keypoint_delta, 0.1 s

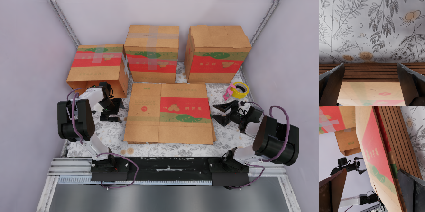R 303 768 394, -59 33 74, 18 94 -28, 86. L -253 816 401, 7 100 -2, 4 1 100, 86. Camera 855, -2 87 49, 100 2 0

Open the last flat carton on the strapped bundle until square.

R503495502498492500502502503 L500499500500499507500500498
